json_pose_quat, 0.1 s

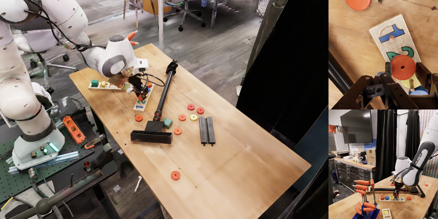R 477 -40 47, 18 -10 -98, -26 95 -15, 35. Camera 82 -814 862, 39 56 -73, 82 -57 0
{"arm": {"position": [0.477, -0.040, 0.047], "rotation": [0.080, -0.136, 0.985, -0.063], "gripper": 0.035}}

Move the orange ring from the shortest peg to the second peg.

{"arm": {"position": [0.480, -0.040, 0.045], "rotation": [0.076, -0.137, 0.986, -0.060], "gripper": 0.000}}
